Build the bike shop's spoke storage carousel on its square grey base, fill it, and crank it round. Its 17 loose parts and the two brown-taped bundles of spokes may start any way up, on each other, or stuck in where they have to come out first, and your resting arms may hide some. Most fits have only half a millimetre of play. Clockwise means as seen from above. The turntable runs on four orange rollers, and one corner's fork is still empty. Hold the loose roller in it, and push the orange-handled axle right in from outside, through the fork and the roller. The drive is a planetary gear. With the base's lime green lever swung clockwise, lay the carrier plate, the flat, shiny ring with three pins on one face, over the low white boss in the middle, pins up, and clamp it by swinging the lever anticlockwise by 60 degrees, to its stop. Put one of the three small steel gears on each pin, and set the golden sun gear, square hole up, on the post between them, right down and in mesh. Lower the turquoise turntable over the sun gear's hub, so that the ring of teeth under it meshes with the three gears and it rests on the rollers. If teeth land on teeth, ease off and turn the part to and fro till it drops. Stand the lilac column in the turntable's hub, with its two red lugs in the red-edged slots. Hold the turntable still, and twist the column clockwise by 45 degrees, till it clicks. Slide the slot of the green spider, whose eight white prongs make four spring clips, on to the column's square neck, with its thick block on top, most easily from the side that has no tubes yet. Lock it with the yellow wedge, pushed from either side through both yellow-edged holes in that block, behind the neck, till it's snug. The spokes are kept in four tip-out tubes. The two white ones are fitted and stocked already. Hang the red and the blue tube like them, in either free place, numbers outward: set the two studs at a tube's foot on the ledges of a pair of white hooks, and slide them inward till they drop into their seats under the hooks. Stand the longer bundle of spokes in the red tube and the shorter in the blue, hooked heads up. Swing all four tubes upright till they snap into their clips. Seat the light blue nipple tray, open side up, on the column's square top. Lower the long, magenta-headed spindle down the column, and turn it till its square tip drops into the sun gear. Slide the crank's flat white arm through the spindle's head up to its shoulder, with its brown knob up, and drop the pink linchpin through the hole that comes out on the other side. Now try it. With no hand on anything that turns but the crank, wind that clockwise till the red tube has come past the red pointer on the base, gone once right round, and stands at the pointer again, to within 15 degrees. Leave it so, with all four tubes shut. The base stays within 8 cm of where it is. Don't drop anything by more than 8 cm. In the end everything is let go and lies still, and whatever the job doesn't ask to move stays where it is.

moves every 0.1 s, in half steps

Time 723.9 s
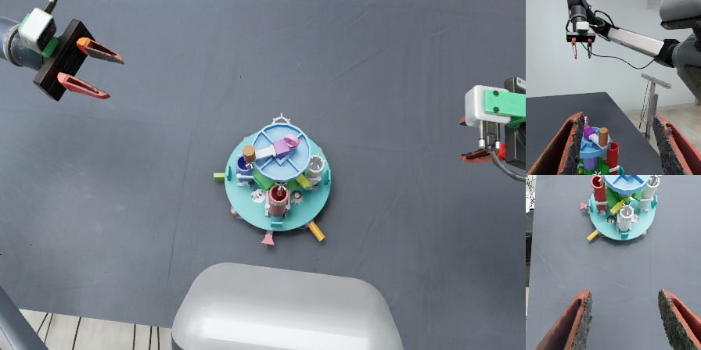C575 R569651304450587506512500599043 L451650326591487460459499409046

done
